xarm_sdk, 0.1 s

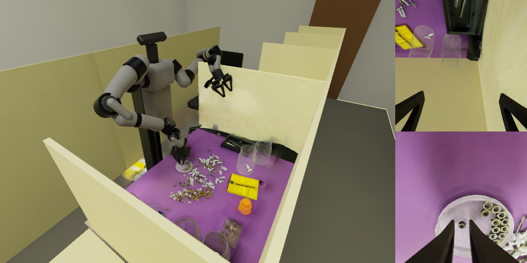R 275 -159 23, -1 0 -100, 89 46 -1, 17. L 360 172 343, 57 3 -82, -2 100 3, 89. Camera 785 -761 769, -46 69 -56, 83 56 0
right.set_servo_cartesian([275.3, -159.0, 23.1, -179.7, -0.3, 117.7])
right.set_gripper_position(158)
left.set_servo_cartesian([359.6, 172.5, 343.0, 178.2, 34.9, 179.8])
left.set_gripper_position(838)

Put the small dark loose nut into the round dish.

right.set_servo_cartesian([278.0, -159.5, 22.2, -180.1, 0.1, 117.6])
right.set_gripper_position(166)
